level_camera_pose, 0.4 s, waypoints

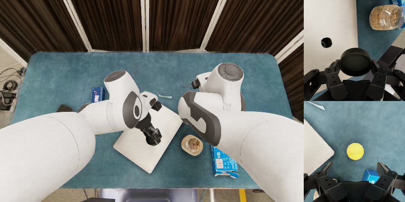R 224 767 257, 2 100 -1, 96 -1 28, 85. L 6 760 136, 34 85 -40, 68 -51 -53, 59. Camera 878, 1 93 36, 100 -1 0
R556692314502600499596499528085 L501690284534585460568449447059

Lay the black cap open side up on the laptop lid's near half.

R557694316500600500594500533085 L490705281489594468590497457019
